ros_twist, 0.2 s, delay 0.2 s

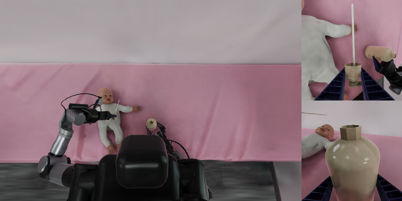R 310 -58 65, 85 51 -10, 52 -86 0, 73. L 348 194 180, 23 -59 -77, -10 -80 59, 30. Camera 79 -49 1236, 34 -1 -94, -1 -100 0

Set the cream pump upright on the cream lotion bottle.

right_twist: {linear: {x: 0.000, y: 0.000, z: 0.000}, angular: {x: 0.00, y: 0.00, z: 0.00}}
right_gripper: {position: 0.033}
left_twist: {linear: {x: -0.030, y: -0.171, z: 0.106}, angular: {x: -0.32, y: 0.92, z: 0.43}}
left_gripper: {position: 0.000}
